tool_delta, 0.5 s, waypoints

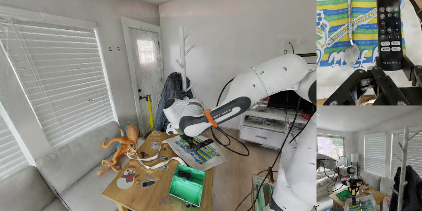R 164 511 604, 39 90 17, 44 -2 -90, 37. Camera 604, -3 35 93, 100 9 0

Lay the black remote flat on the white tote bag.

R494489549505501498463
